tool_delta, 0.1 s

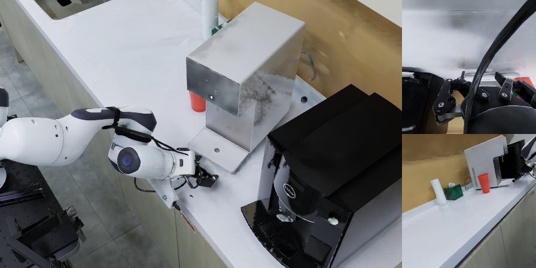R 21 1175 860, 61 67 42, -57 0 82, 84. Camera 1193, 0 76 65, 100 0 0

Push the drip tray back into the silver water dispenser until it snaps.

R500501497500500500501
